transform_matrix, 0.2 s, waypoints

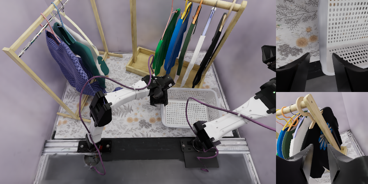R 212 -425 557, 99 -12 6, -8 -90 -43, 29. L 208 -85 143, 26 -25 -93, -7 -97 24, 46. Camera -191 30 943, 52 2 -86, 0 -100 -2
right matrix: -0.111 -0.084 0.990 0.212 -0.417 -0.900 -0.123 -0.425 0.902 -0.427 0.065 0.557; gripper: 0.029
left matrix: 0.964 -0.068 0.256 0.208 -0.002 -0.969 -0.248 -0.085 0.265 0.238 -0.934 0.143; gripper: 0.046

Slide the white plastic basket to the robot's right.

right matrix: -0.071 -0.106 0.992 0.192 -0.354 -0.927 -0.124 -0.429 0.933 -0.360 0.029 0.542; gripper: 0.030
left matrix: 0.931 -0.058 0.361 0.203 0.038 -0.967 -0.254 -0.068 0.363 0.250 -0.897 0.190
